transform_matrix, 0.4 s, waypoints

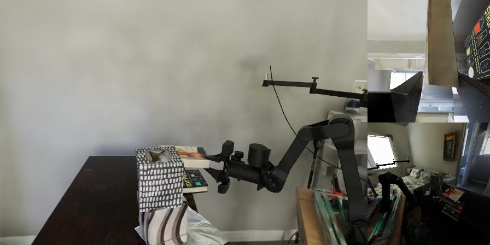R 483 -81 145, 100 -10 0, 0 0 -100, 34. Camera 294 674 506, 34 -90 -26, -93 -37 5
matrix: -0.097 -0.001 0.995 0.483 -0.995 0.002 -0.097 -0.081 -0.002 -1.000 -0.001 0.145; gripper: 0.034

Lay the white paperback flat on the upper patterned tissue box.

matrix: -0.004 -0.025 1.000 0.471 -1.000 0.005 -0.004 -0.010 -0.005 -1.000 -0.025 0.275; gripper: 0.000
